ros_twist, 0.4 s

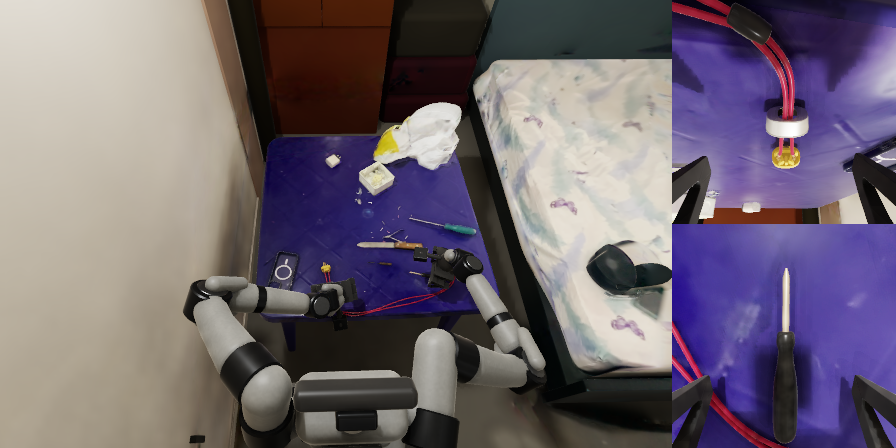R 443 -316 39, 7 24 -97, 96 -27 0, 89. L 383 22 62, 48 7 -87, -16 99 -1, 89. Camera -81 36 1211, 53 -2 -85, -3 -100 1

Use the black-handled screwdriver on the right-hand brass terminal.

right_twist: {linear: {x: 0.001, y: -0.002, z: 0.000}, angular: {x: 0.00, y: 0.00, z: 0.00}}
right_gripper: {position: 0.089}
left_twist: {linear: {x: 0.000, y: 0.000, z: 0.000}, angular: {x: 0.00, y: 0.00, z: 0.00}}
left_gripper: {position: 0.089}
